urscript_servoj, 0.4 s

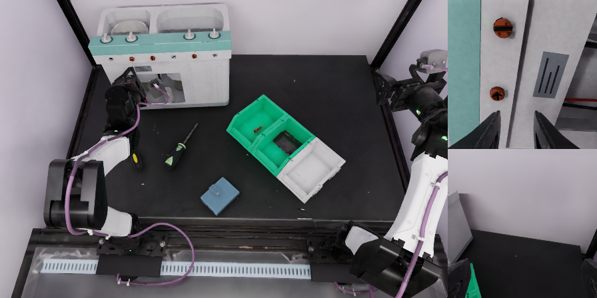R joints -28 61 68 -22 -42 -9, 335 -353 404, 95 26 -19, 26 -96 -1, 86. L joints 1 82 38 40 -7 83, 442 324 255, 99 12 -7, -5 -13 -99, 25. Camera -176 22 955, 47 3 -88, 4 -100 -1
servoj([-0.4807, 1.0642, 1.1828, -0.3771, -0.7401, -0.1569]) # right
rq_move(3) # right
servoj([0.0099, 1.4264, 0.6701, 0.6914, -0.1233, 1.4407]) # left
rq_move(181) # left

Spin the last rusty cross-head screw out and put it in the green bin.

rq_move(1) # right
servoj([0.0186, 1.4677, 0.7156, 0.7502, -0.0888, 1.5237]) # left
rq_move(180) # left
